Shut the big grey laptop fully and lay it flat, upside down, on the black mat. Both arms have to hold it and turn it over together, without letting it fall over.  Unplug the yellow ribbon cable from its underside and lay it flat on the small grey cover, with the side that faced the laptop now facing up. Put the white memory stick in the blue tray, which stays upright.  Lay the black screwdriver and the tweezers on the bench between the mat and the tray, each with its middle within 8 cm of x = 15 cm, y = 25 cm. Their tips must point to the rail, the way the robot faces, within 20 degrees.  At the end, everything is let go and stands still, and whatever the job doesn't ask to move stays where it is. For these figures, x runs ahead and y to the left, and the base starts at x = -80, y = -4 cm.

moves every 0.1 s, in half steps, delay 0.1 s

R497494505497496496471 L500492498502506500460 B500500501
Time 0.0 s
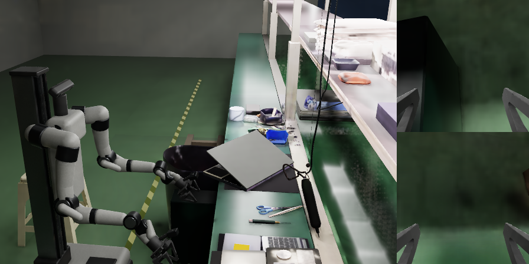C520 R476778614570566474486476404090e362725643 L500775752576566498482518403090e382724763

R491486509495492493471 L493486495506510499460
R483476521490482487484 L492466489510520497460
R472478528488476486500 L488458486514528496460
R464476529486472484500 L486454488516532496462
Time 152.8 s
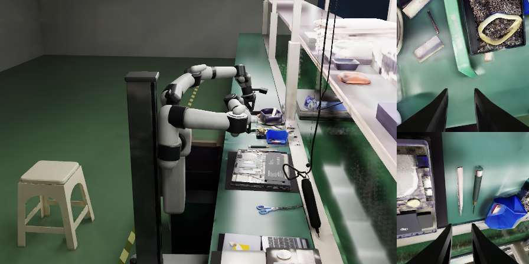C520 R563681743541589520504476597020e536634641 L576679821525596493471501404028e493619773

hold
hold
hold
hold
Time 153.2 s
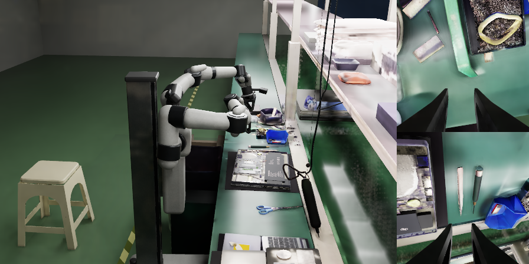C520 R562681743541589520504476597020e536634641 L576679821525596493471501404028e493619773

hold
hold
hold
hold
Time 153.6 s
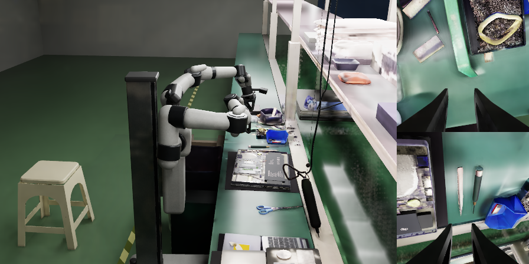C520 R562681743541589520504476597020e536634641 L576679821525596493471501404028e493619773

done
